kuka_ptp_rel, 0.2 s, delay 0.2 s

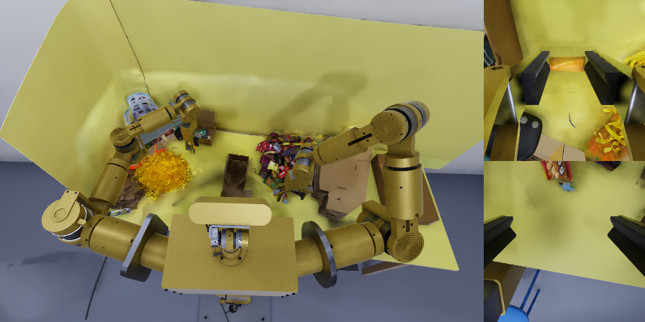R joints 42 92 117 113 143 -31 -117, 242 -229 125, -4 0 -100, 11 -99 -1, 90. L joints 4 81 -1 -47 -86 89 53, 540 226 40, 0 1 -100, -96 28 0, 36. Camera -174 -20 1198, 49 0 -87, 2 -100 1

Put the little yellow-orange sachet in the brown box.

R: PTP_REL {A1 0.27, A2 0.17, A3 -0.54, A4 -0.14, A5 1.75, A6 0.43, A7 -1.75}
R: GRIP(90.7)
L: PTP_REL {A1 -0.62, A2 0.07, A3 -0.13, A4 0.15, A5 -0.30, A6 0.58, A7 0.11}
L: GRIP(29.1)
